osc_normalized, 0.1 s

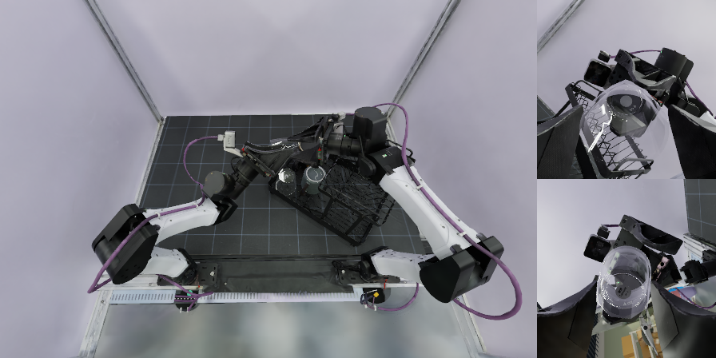R 272 -46 364, 37 90 -24, -29 -14 -95, 51. L 267 -22 362, 56 -68 47, -71 -9 70, 84. Camera -111 15 856, 50 1 -87, -1 -100 -2

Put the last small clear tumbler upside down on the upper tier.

[0.014, -0.026, 0.012, -0.044, -0.009, -0.011, 0.77, -0.006, 0.011, -0.005, 0.000, 0.000, 0.000, -0.88]
